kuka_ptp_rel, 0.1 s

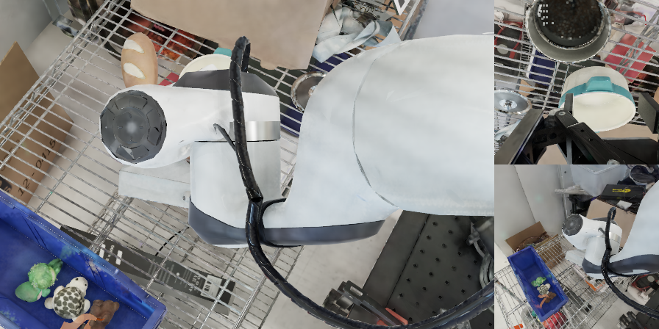R joints 38 46 -28 -102 -18 146 100, 674 63 106, 19 -46 -87, 92 39 0, 68. Camera 378 373 866, 23 -35 -91, -83 -55 0

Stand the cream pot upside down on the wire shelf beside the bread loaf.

PTP_REL {A1 -0.78, A2 1.39, A3 0.39, A4 1.54, A5 0.38, A6 0.01, A7 -0.29}
GRIP(67.5)
